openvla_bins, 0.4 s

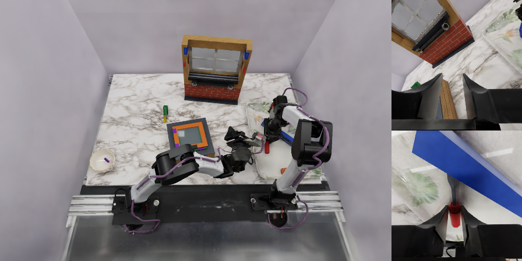R 364 51 1040, -3 41 91, 99 15 -3, 22. L 179 0 939, 17 -85 50, 77 43 47, 38. Camera 949, 0 -50 -87

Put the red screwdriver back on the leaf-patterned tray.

128 128 128 128 128 128 112 128 128 128 128 128 128 118
